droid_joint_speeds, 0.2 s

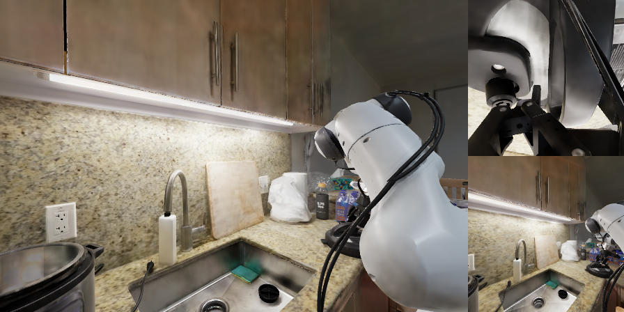R joints -42 42 -45 -92 56 97 -137, 249 -586 78, 41 29 -87, -55 83 2, 60. Camera 52 377 407, 68 -73 0, -73 -68 -1

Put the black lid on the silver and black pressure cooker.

[0.01, 0.00, -0.02, 0.00, 0.00, -0.01, 0.00, 0.25]
